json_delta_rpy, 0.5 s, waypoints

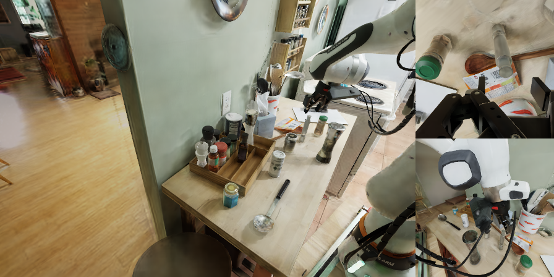R 454 -365 184, 25 -10 -96, 37 93 -1, 58. Camera 37 566 629, 66 -49 -57, -59 -81 0

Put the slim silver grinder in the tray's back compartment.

{"arm": {"position": {"x": 1.0, "y": -0.2, "z": -67.8}, "rotation": {"roll": 0.6, "pitch": 0.2, "yaw": 0.4}}}
